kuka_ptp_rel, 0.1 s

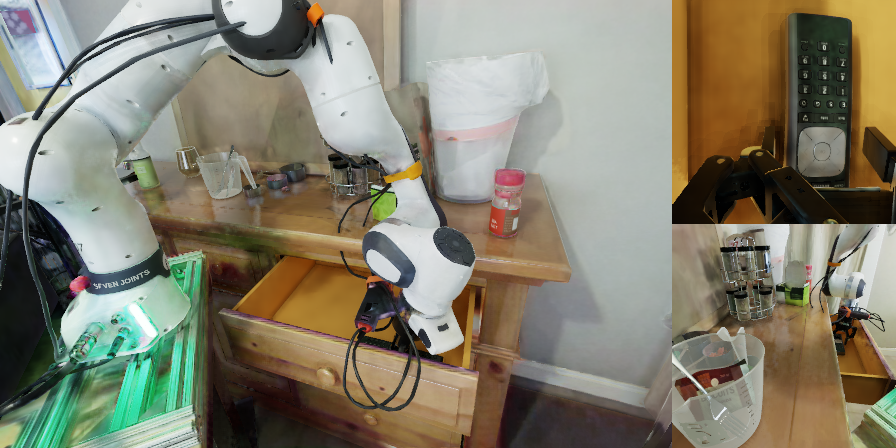R joints -5 53 -13 -114 49 143 -19, 454 -129 -225, -12 33 -94, 67 72 17, 66. Camera 214 -590 360, 25 86 -45, 94 -33 -10

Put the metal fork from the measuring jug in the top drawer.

PTP_REL {A1 0.50, A2 -1.69, A3 -0.62, A4 -1.14, A5 -0.59, A6 -0.61, A7 0.51}
GRIP(65.3)
